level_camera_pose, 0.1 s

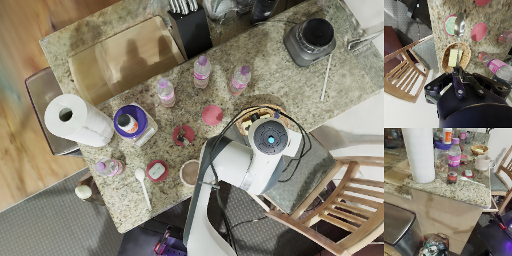R 225 876 130, 19 97 17, -42 -7 91, 14. Camera 1079, 0 99 16, 100 0 0
R556719282519597517458493591014

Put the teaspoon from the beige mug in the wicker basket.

R565721287511599512468492595000
